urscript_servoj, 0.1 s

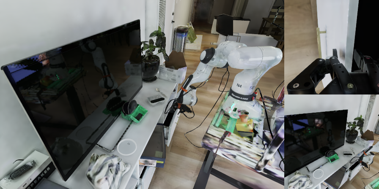R joints -50 96 17 -90 4 198 22, 443 -230 265, 30 4 -95, 93 19 31, 38. Camera 12 960 1301, 49 -67 -56, -81 -58 0
servoj([-0.8652, 1.6835, 0.3029, -1.5774, 0.0663, 3.4477, 0.3793])
rq_move(145)

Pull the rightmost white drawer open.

servoj([-0.8639, 1.6824, 0.2976, -1.5798, 0.0645, 3.4380, 0.3775])
rq_move(147)
